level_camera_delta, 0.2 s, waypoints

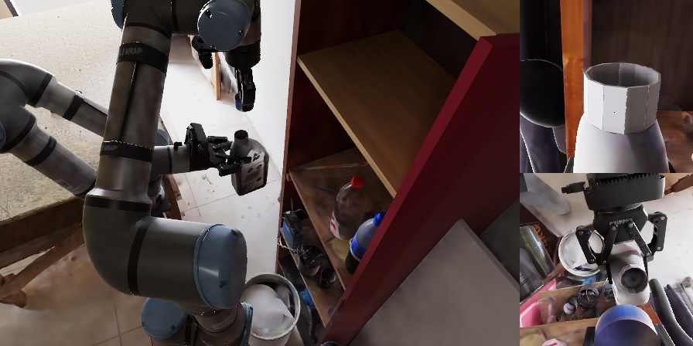R -39 575 650, 0 100 0, -21 0 98, 45. L -46 789 671, 91 26 33, 36 -5 -93, 58. Camera 1194, 0 80 60, 100 0 0

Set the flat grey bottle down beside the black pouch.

R483594518500484500460 L500500500500500500460
